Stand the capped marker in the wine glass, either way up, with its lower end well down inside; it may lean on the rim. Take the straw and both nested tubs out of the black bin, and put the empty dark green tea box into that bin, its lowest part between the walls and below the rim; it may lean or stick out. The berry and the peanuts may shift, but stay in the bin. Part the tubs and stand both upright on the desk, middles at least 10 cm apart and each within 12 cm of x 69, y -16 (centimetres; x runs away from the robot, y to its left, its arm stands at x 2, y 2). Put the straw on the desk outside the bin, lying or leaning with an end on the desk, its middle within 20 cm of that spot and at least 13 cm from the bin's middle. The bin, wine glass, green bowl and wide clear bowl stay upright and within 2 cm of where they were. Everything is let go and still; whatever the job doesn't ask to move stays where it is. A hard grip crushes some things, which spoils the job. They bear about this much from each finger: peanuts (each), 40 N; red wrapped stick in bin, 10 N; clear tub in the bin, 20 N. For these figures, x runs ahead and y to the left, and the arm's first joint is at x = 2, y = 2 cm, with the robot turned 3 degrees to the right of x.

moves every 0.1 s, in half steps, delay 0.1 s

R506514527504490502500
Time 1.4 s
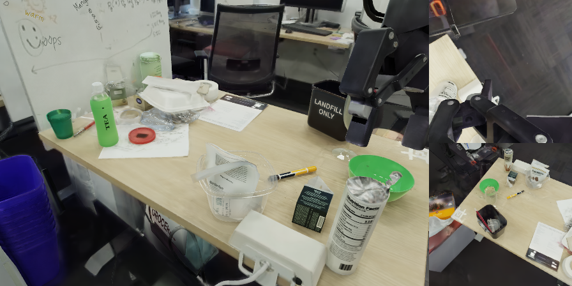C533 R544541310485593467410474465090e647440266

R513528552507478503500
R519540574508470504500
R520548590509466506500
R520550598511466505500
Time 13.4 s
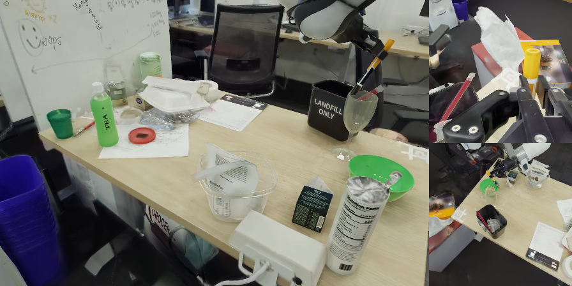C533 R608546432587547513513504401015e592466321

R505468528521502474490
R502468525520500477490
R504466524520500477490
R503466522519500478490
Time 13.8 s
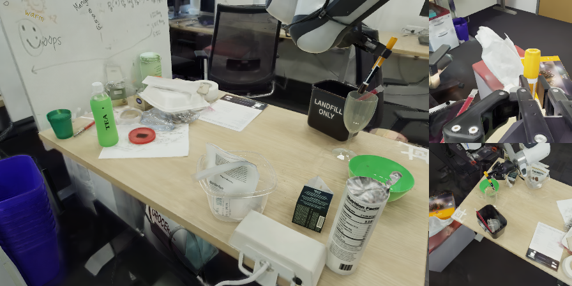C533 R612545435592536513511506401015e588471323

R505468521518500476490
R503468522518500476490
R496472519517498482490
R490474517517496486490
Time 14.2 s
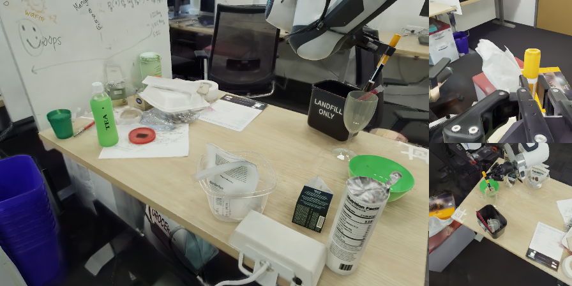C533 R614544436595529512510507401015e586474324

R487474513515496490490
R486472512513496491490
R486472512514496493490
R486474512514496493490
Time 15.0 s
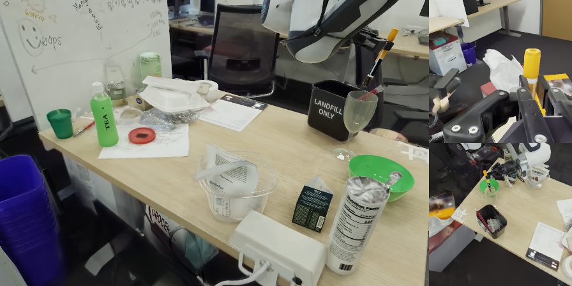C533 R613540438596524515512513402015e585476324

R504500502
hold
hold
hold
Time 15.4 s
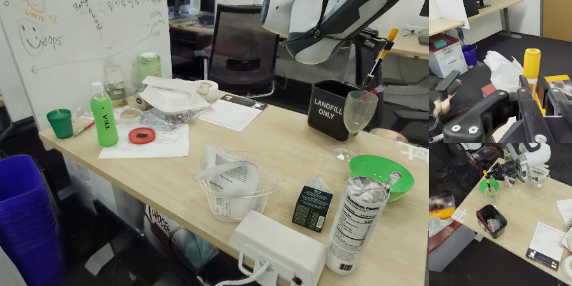C533 R613540438596523515512514402015e584477324

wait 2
R500532500
R500562500
R500572500
R500592500
R499604503
R499594506500500507490
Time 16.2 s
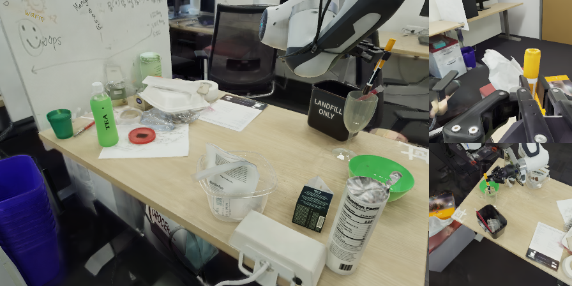C533 R613550437597520515513513402015e582481326

R499590506501500509490
R497582507501500509490
R496574508499500510490
R494564506499500510490
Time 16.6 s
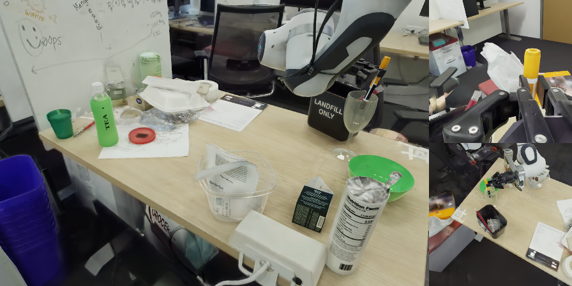C533 R614559437597519515513513402015e581485328

R494556506499500510490
R494550506501500509490
R496546505501502509490
R496544505499502510490
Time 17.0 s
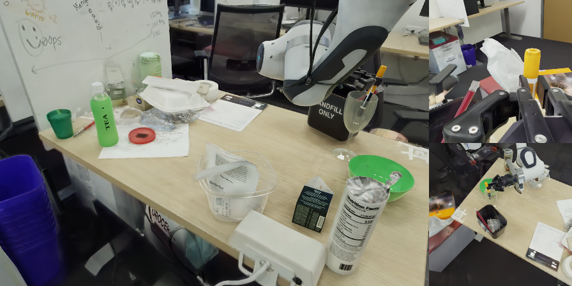C533 R614565437597519516514513402015e580489329

R496544505499502510490
R498542504501502512490
R497542502501500512490
R497538502499500510490
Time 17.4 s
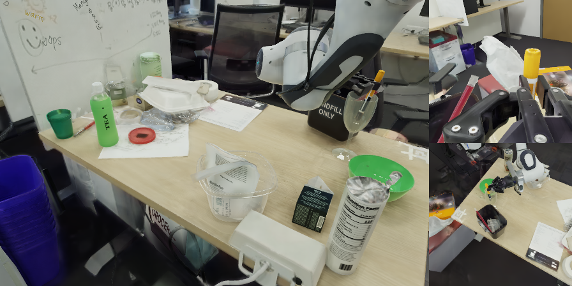C533 R614568437597519515513513402015e580491330

R497532502499500510490
R497526502499502510490
R497524502499502510490
R497522502499502510490
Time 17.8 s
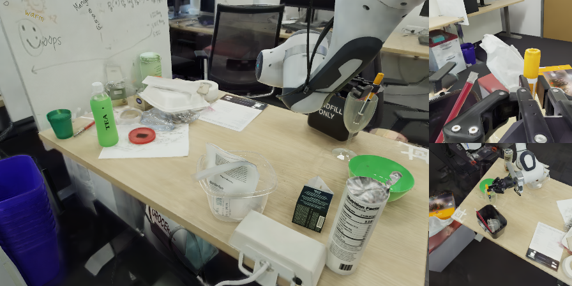C533 R613569438597519516513513402015e580492330

R497522502499502510490
R498520501500500507490
R498512501
R500508500
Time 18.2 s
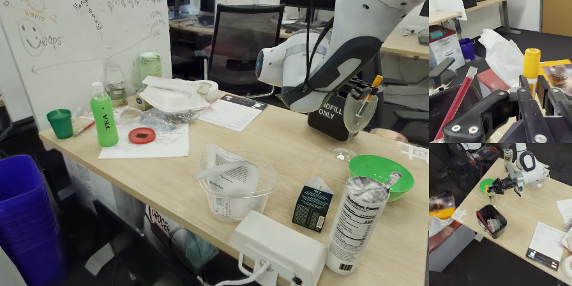C533 R613571438596523515512513402015e580492331

hold
hold
hold
hold
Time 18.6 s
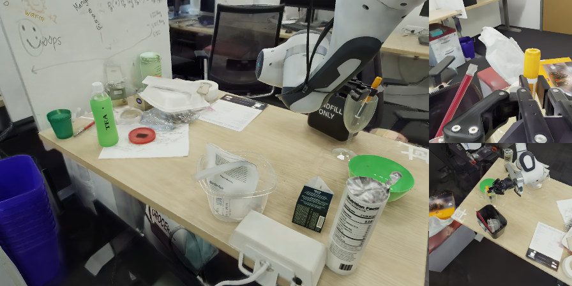C533 R613572438596523515512513402015e580492331

hold
R502498499500500500515
R502498499500500500515
R502498499500500500515
R502498499500500500506
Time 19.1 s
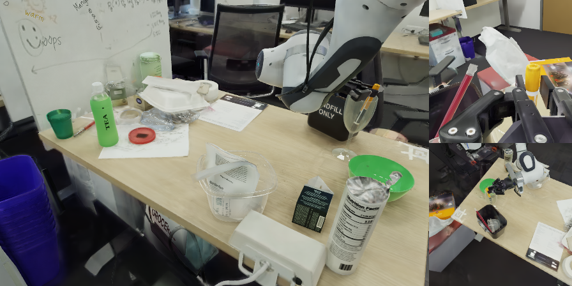C533 R613572438596523515512513402030e580492331

hold
hold
hold
hold
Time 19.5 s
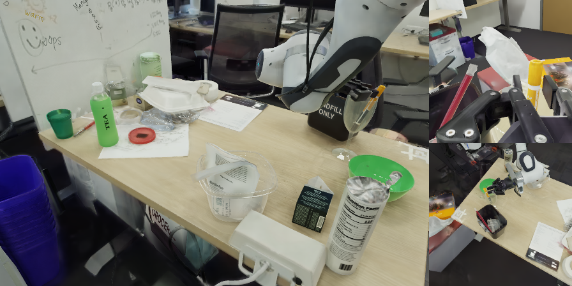C533 R613572438596523515512513402030e580492331

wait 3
R472482495
R443464490
R443458497504508514500
R452456501507516524500
R483464511507522536500
R511474519508526540500
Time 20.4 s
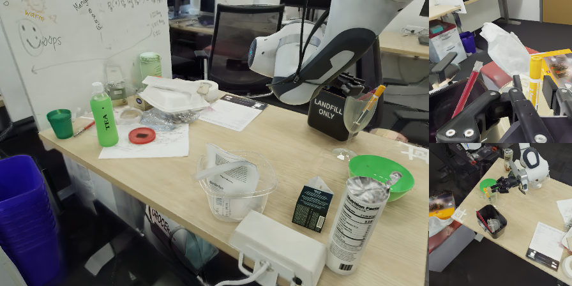C533 R606568439594532514508519402030e581490331

R530482526509528542500
R533492531510526547500
R527500533512524547500
R521502532512524547500
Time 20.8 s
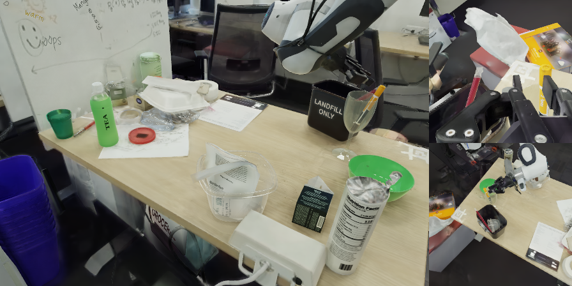C533 R612566443588548504492523403030e587486334

R517502529512524547500
R515502529512522547500
R514500532514522549500
R516500530514522549500
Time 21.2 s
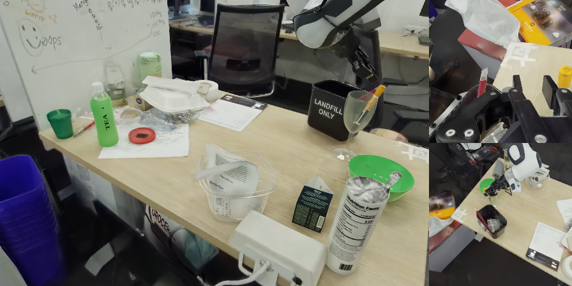C533 R617566448574567498474527407030e596481338

R516498530512522547500
R516498530512522547500
R516500530512522547500
R516500530512522547500
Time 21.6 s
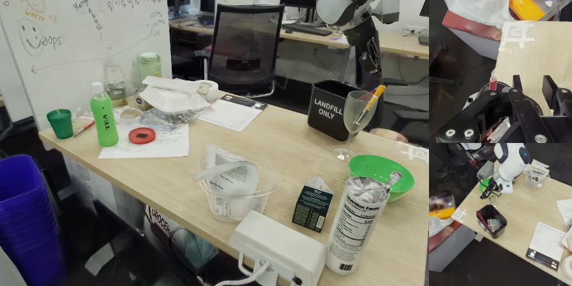C533 R622565453557582496457525414030e604477341

R516500530512522547500
R516498530511522548500
R516498530511520548500
R516498530512518547500
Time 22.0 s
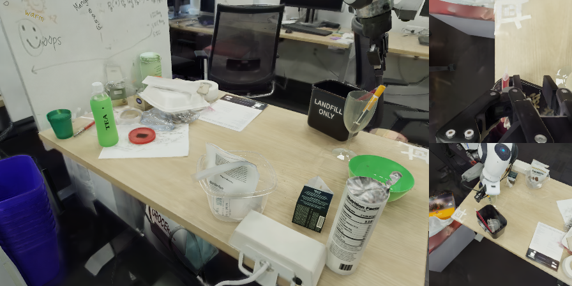C533 R627565458535593496440520423030e613475343

R513496530510514544500
R511498524510512539500
R505500518508508533500
R498500511504502524500
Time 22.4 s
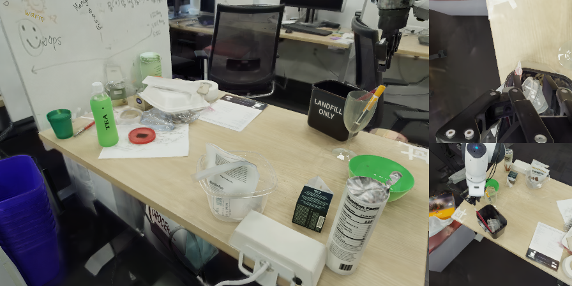C533 R631565463515599500427511432030e621473345

R493502507503500519500
R492502506503498519500
R494502509503500519500
R500500507505500521500
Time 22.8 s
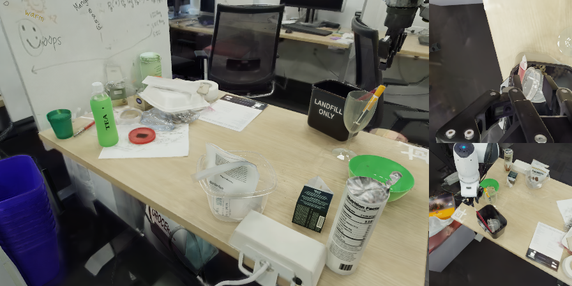C533 R632565465505600503423505437030e625473346

R504500509505500521500
R501500504504498517500
R496500501502494511500
R489502498502492506500
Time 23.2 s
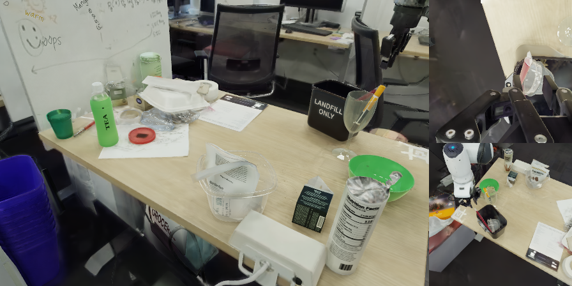C533 R635564467498600505420501440030e627473346

R484502494501490504500
R484504494499490503500
R487504492499492503500
R491502494499494503500
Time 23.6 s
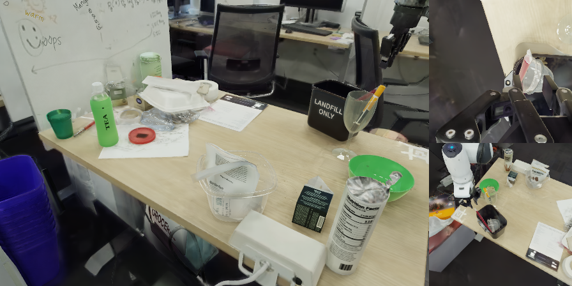C533 R634564467497600505421501439030e628473346

R497502495
hold
hold
hold
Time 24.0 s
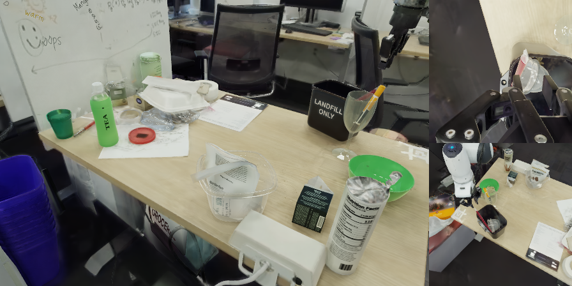C533 R633565467496600505422500437030e628472346

hold
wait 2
R502530499
R502558496
R504572495
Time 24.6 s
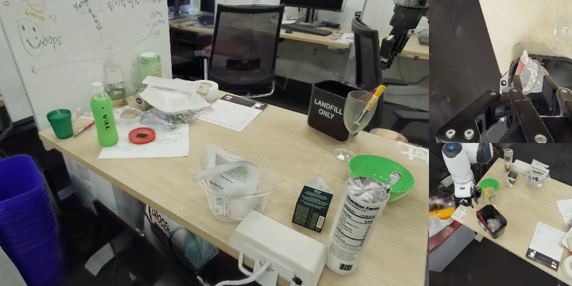C533 R633566466495600505422500437030e628472346

R503578498
R502570503
R503562508
R502550511
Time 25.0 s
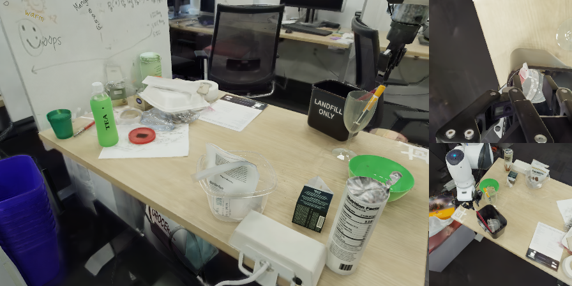C533 R633575465495600505422499437030e628473346

R502542511
R503534512
R503532512
R503530512
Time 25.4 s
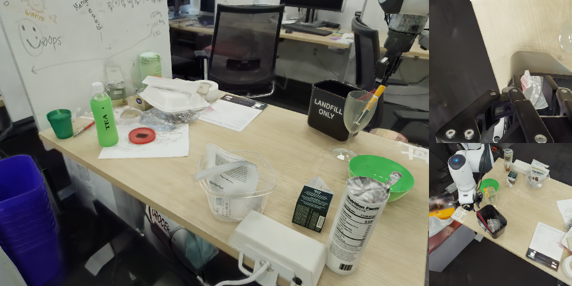C533 R633581464495600505422499437030e627475348

R502530513
R501530512
R501528512
R502522511
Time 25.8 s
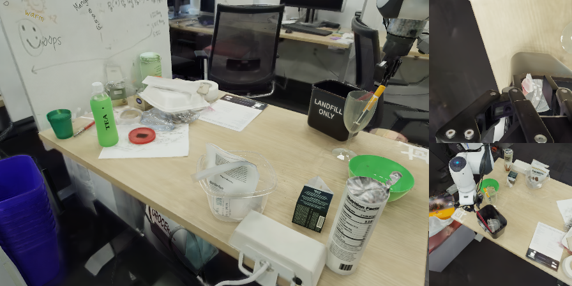C533 R633583465495600505422499437030e627476348

R503516512
R503512512
R503512512
R503512512
R502510511
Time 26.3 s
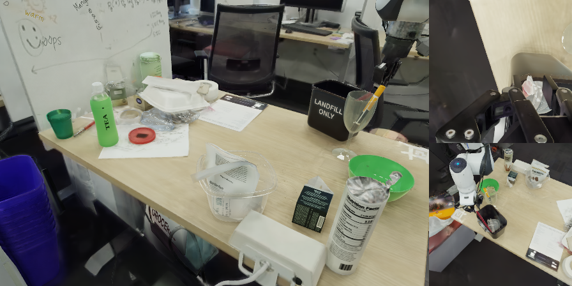C533 R633584465495600505422499437030e627477349

R502508511
R502504511
R501500509
R501498504
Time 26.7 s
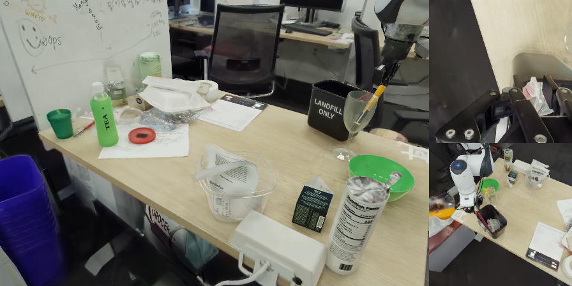C533 R633586466496600505422500437030e627478350

hold
hold
R499498496
R501498494
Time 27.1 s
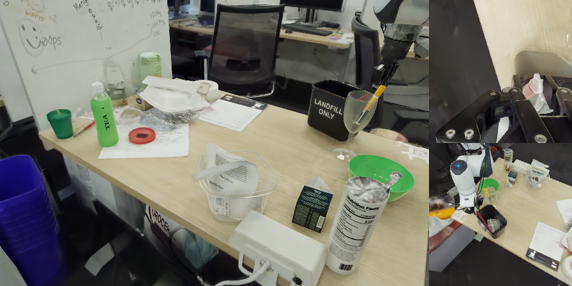C533 R633586467496600506422500437030e627479350

R501498494
R501498494
R501498494
R499500496
R499500496
R499500496
R499498496
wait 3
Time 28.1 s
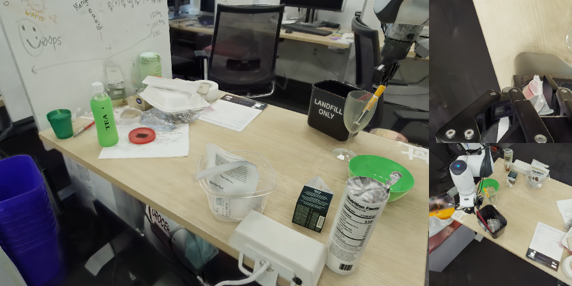C533 R633586466496600505422500437030e627479350

hold
R499498498500500500482
R499498498500500500482
R499498498500500500485
hold
